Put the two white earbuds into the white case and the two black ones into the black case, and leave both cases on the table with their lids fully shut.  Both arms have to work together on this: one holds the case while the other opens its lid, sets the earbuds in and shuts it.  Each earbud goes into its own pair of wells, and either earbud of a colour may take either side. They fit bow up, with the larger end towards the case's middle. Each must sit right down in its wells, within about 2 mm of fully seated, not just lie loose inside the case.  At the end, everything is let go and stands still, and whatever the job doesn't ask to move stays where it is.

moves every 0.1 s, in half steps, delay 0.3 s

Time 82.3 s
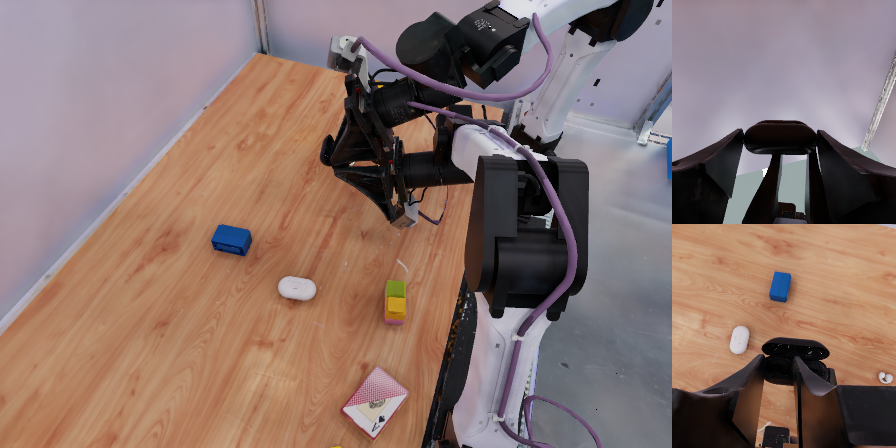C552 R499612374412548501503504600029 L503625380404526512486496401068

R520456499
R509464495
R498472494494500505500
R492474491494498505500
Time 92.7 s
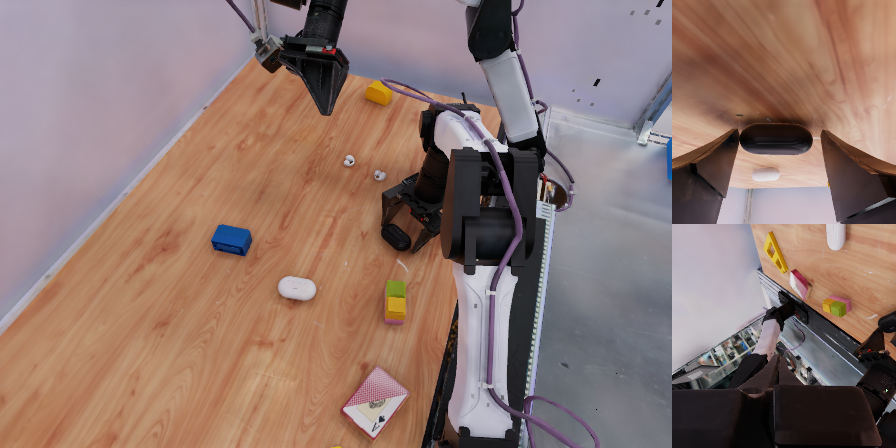C552 R493607389476559423535579550000 L534673380485599491564503424077

hold
hold
L499496498
hold
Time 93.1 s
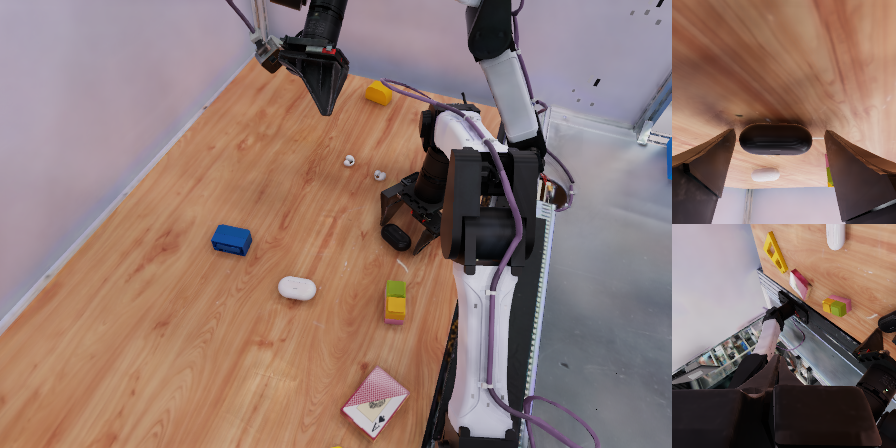C552 R493607389477559423536579549000 L534673380485599491564503424084

hold
L498496501
L498496501
L498496501
L498496501
L498496501
L498496501
L498496501
L498496501
L498496501
L498496501
L498496501
L498496501
L500496503
L500496503
L501496502
L500496503
L500496503
L500490503
L500482503
L497464500
L494446499502498499500
L478426482503490497500
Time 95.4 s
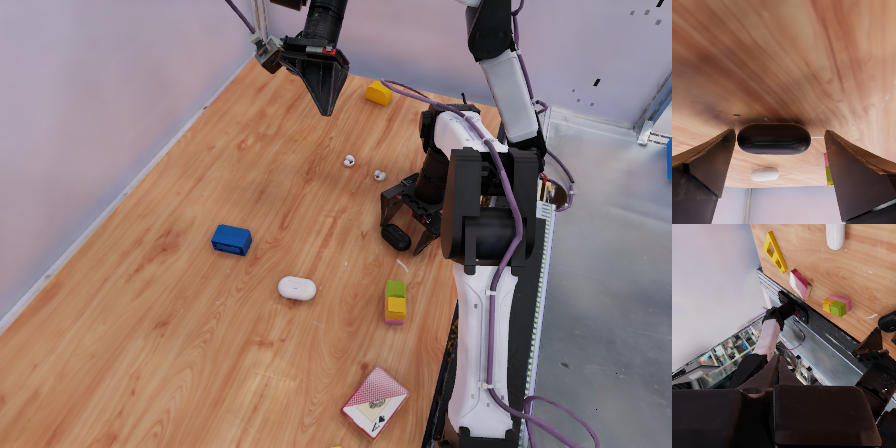C552 R493607389477559423536579549000 L534673379485598490564502424084

L465414464505484496500
L439414426503472495505
L422424395502464493505
L420444374501458492506
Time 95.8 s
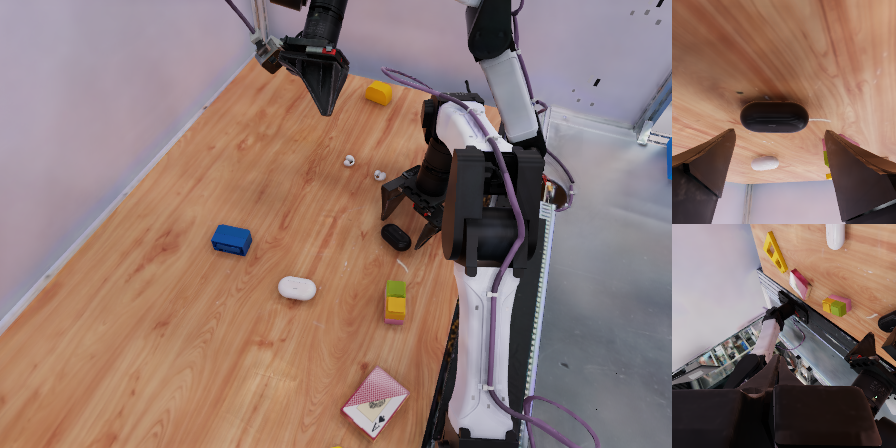C552 R493607389477559423536579549000 L532664378486599492566503425084

L424460371502456490500
L427484397505454491500
L422502427510454490500
L402524472512452493500
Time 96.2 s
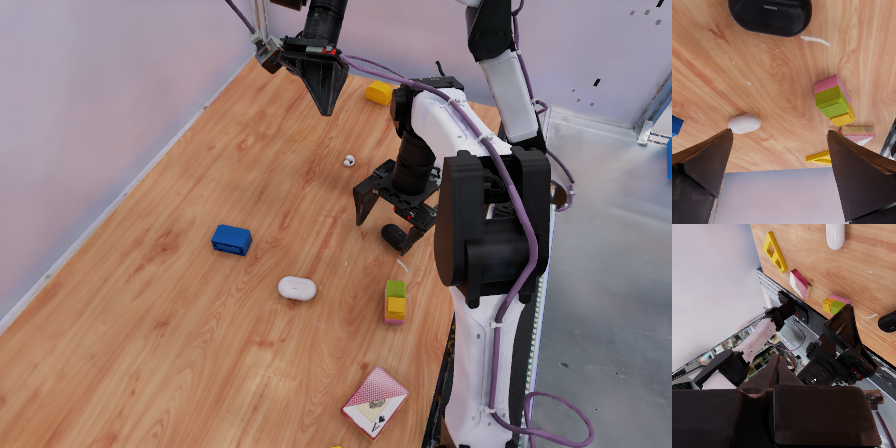C552 R493607389477559423536579549000 L518650359490599491580503439090

L383542500512452493500
L378560522513456494500
L378574537513460494500
L406586540512472496500
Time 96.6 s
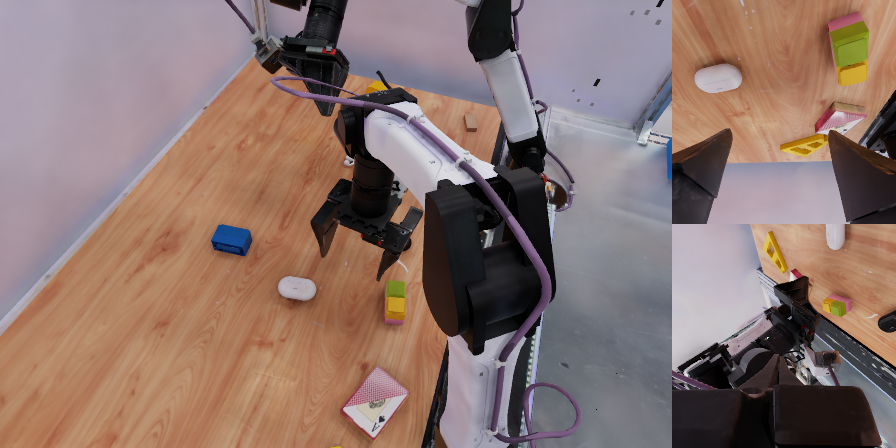C552 R493607389477559423536579549000 L500647347495600495594503465090

L429586540510480497500
L460572533509490498500
L477562532507494499500
L489548527507498499500
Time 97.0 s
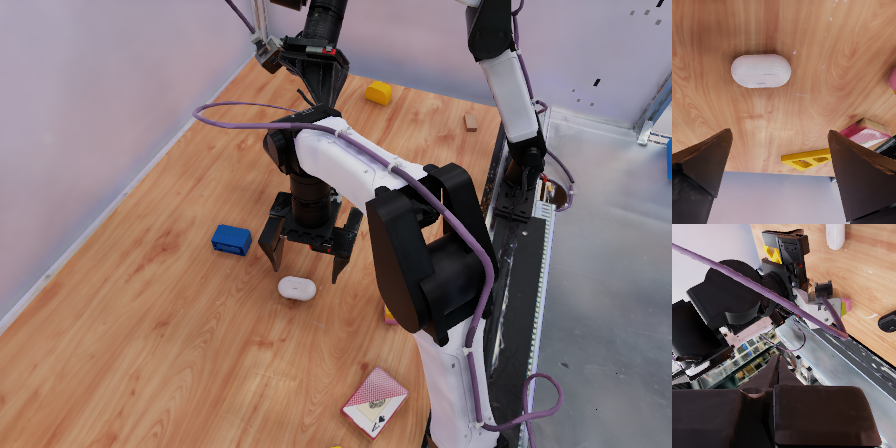C552 R493607389477559423536579549000 L486655347497600497598502480090

L494542521
L497542513
L499540511
L499538508
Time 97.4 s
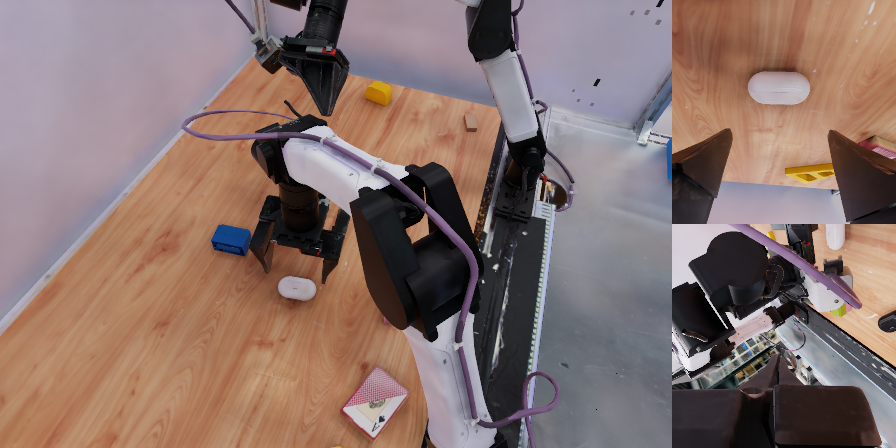C552 R493607389477559423536579549000 L484658350495600501598505481090

L499538508
L499536506
L501526502
L501512502
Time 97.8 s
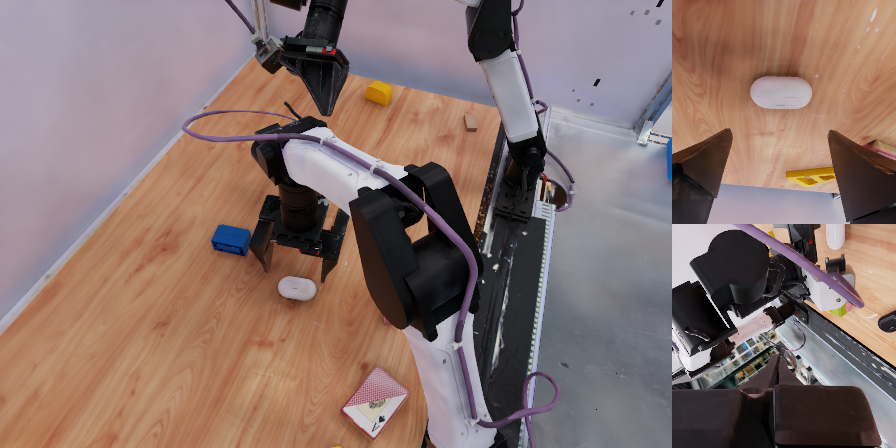C552 R493607389477559423536579549000 L483660351496600502598504481090

hold
L498496501
L499496498
L499496498
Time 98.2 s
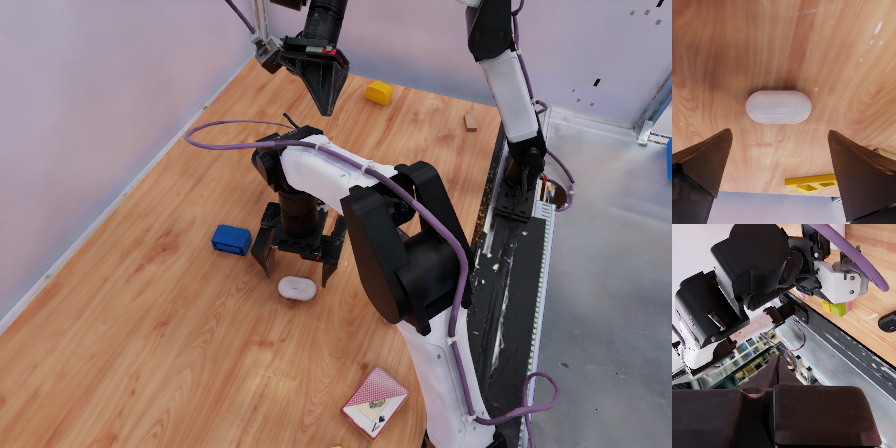C552 R493607389477559423536579549000 L484663352498600501598503481090

L499496498
L499496498
L500496500
hold
L499496498
L499496498
L497510500
L497522500
L497542500
L497560500
L496556501
L494550505
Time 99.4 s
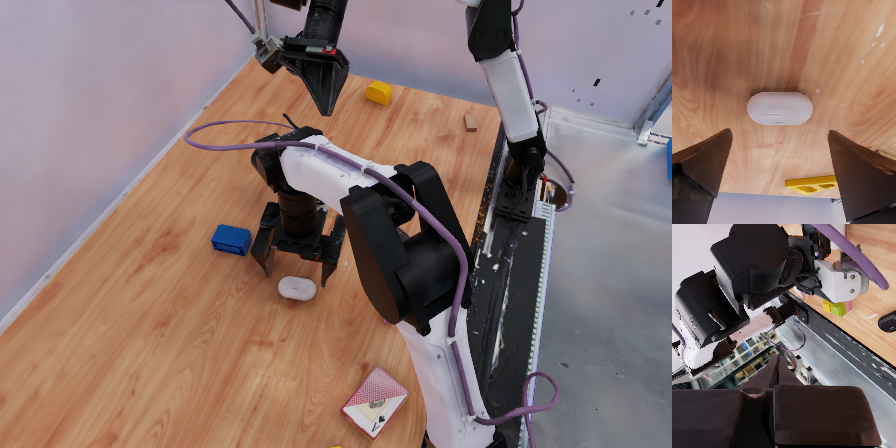C552 R493607389477559423536579549000 L484666351497600501598503482090

L494532505
L497522505
L498516501
L500514500
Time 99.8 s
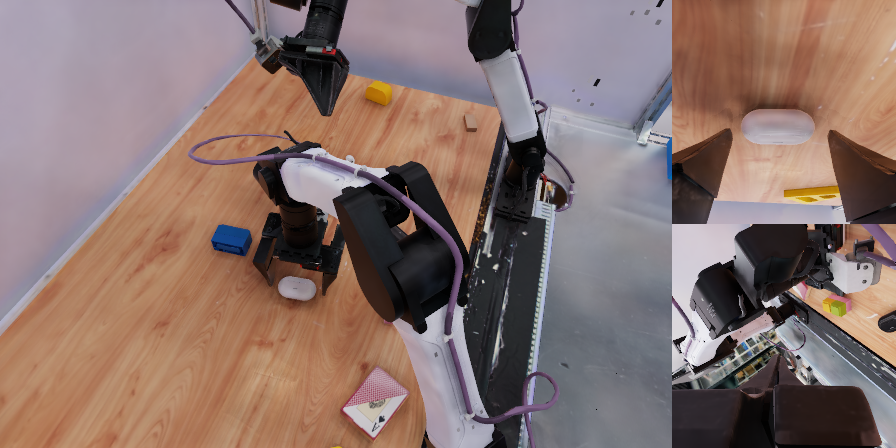C552 R493607389477559423536579549000 L483671351497600501598503482090

L502514499
L500514497
L500514497
L500512497
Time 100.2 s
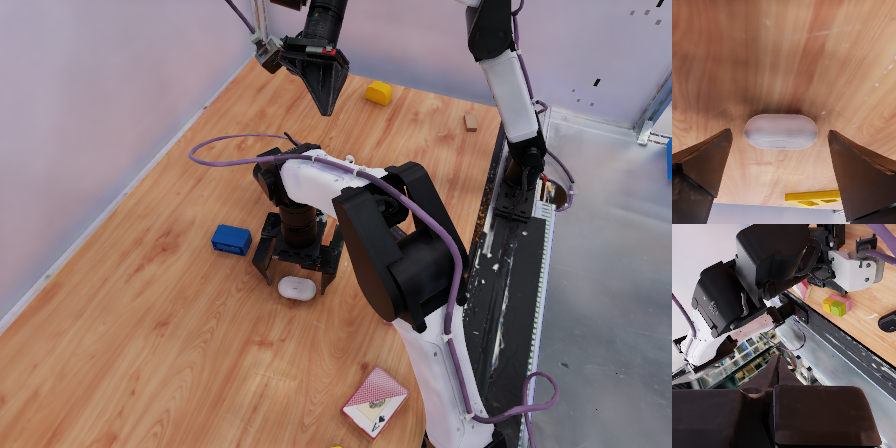C552 R493607389477559423536579549000 L483671352497600502598503482090

L500506500
hold
hold
hold
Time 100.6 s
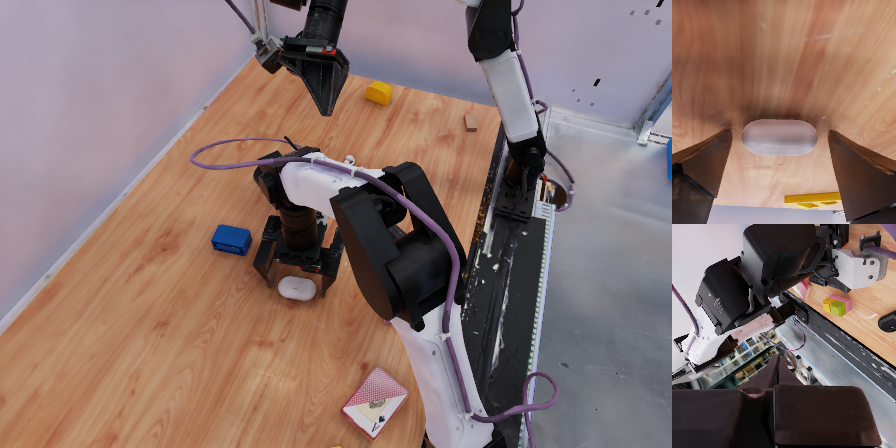C552 R493607389477559423536579549000 L483673351498600501598502482090

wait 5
L500498500500500500485
L500498500500500500485
L500498500500500500489
hold
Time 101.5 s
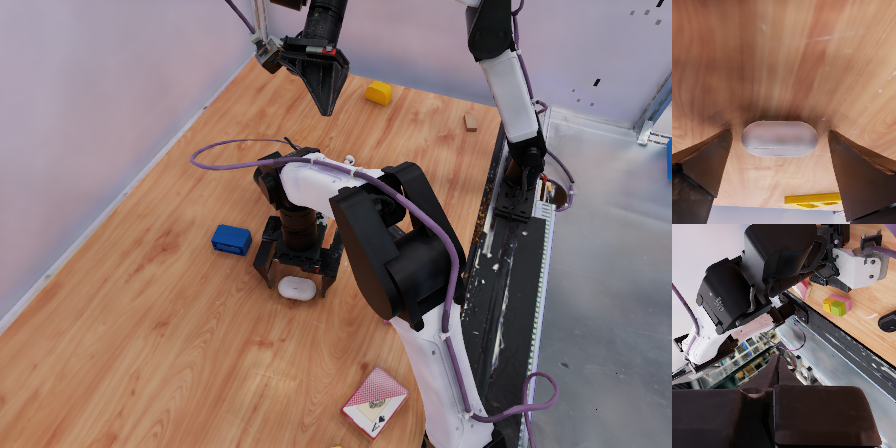C552 R493607389477559423536579549000 L483673351498600501598503482087

hold
hold
L500498500500500500485
L500498500500500500485
L500498500500500500489
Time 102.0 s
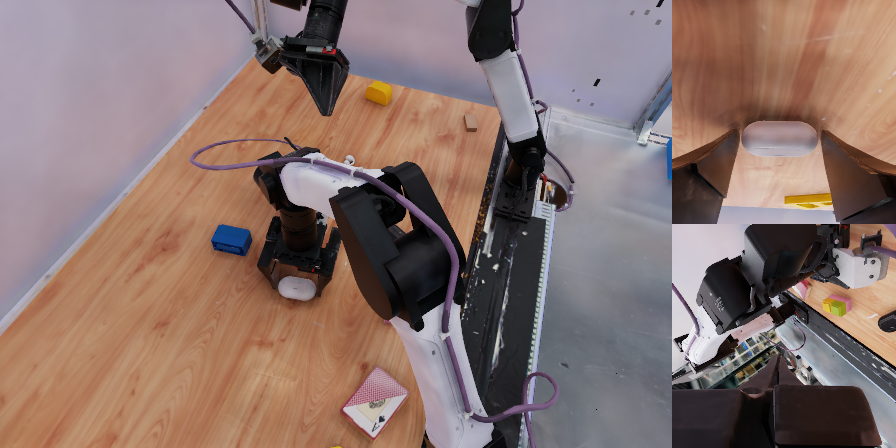C552 R493607389477559423536579549000 L483673351498600501598503482076

L500498500500500500493
L500498500500500500493
L500498500500500500493
L498498501500500500486
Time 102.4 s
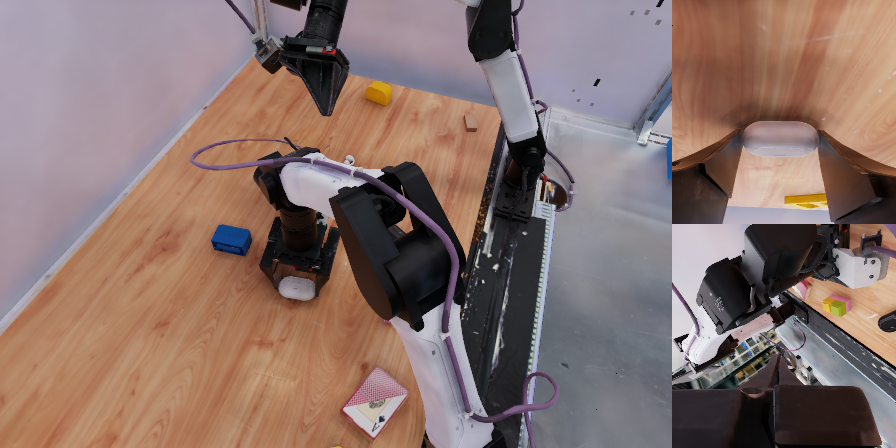C552 R493607389477559423536579549000 L483673351498600501598503482068

hold
hold
hold
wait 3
L502494499
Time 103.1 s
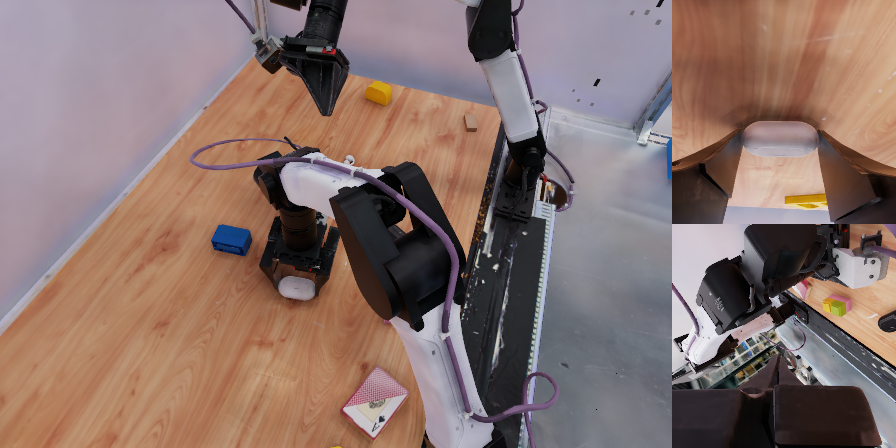C552 R493607389477559423536579549000 L483673352497600501598503482068

L502488499500498500490
L502472496499488498490
L503460495499478498490
L501452486500452500490
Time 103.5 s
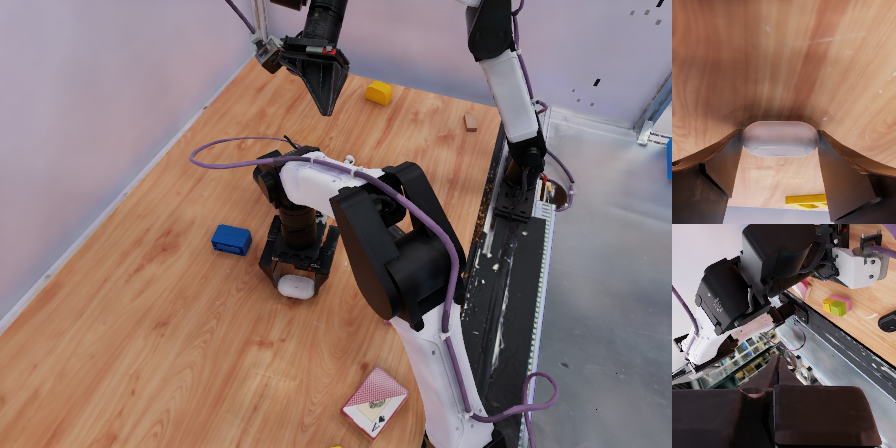C552 R493607389477559423536579549000 L483672352497600501598503482068

L501454476499430498490
L497460464499402498490
L490462462500382500490
L487468465501368502490
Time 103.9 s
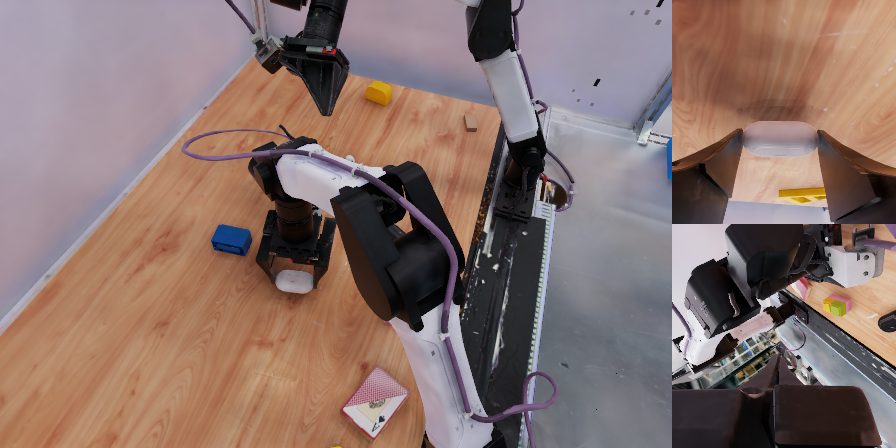C552 R493607389477559423536579549000 L482668351497600501600503496068

L485472469501360502490
L481470477503356503490
L478468482504352505490
L471468487504352505490
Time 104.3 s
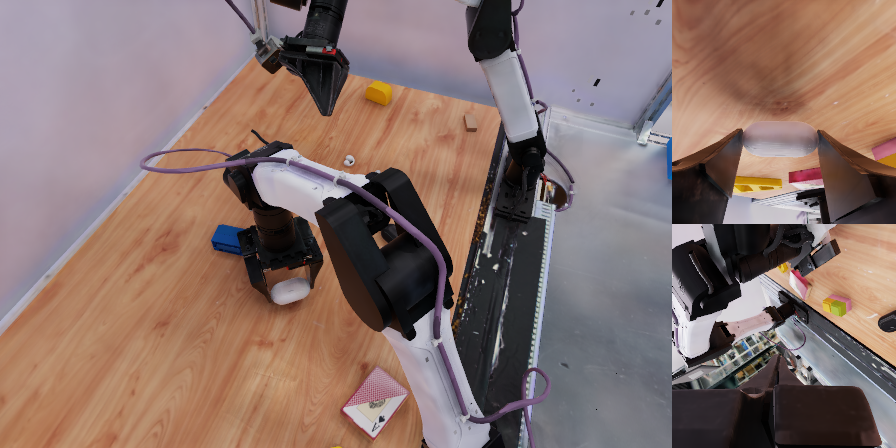C552 R493607389477559423536579549000 L478666343499600497586502551068

L467468488504352505490
L463468489504360505490
L458470490504366507490
L460482492504388507490
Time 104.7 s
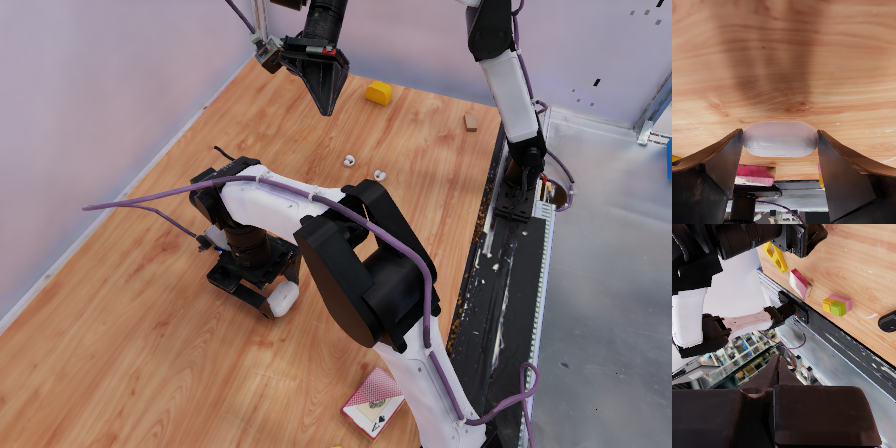C552 R493607389477559423536579549000 L474666337501600496534504594068

L464494493504406507490
L473510496504434507490
L483528498504454507490
L493534501502474506490
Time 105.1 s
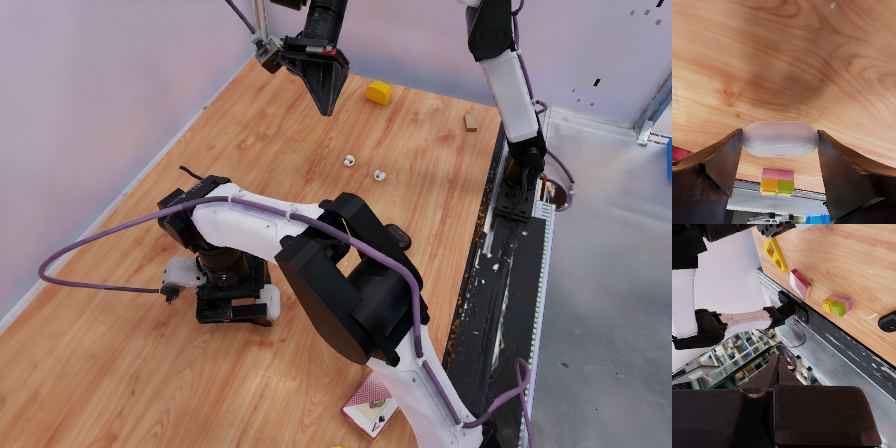C552 R493607389477559423536579549000 L468666333502600495474505596068

L494532505502484506490
L492520506504490507490
L495518504502494506490
L500514500500494503506
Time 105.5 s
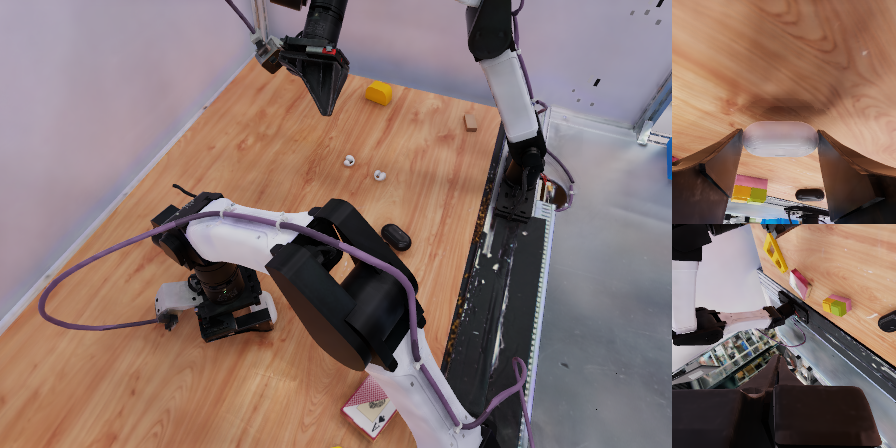C552 R493607389477559423536579549000 L468670332502600496462505592068

L500510500
L502508499
L502508499
L502508499
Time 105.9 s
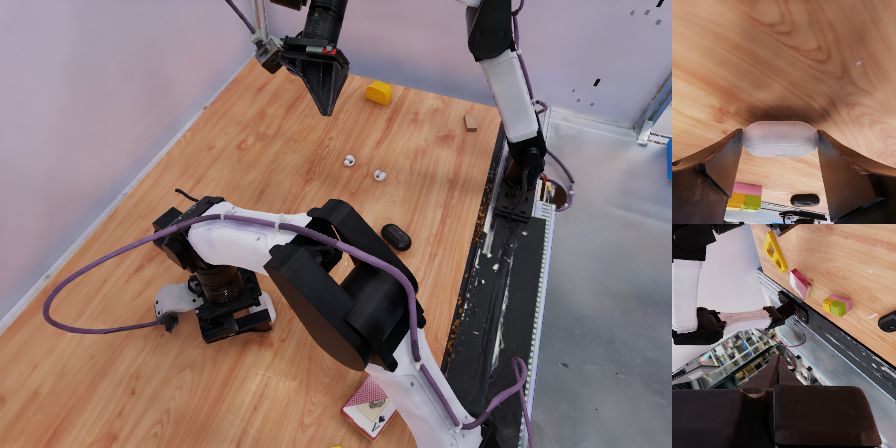C552 R493607389477559423536579549000 L467672333501600497461503592068

L502508499501496502514
L503506497500498500509
L503504497500498500507
hold
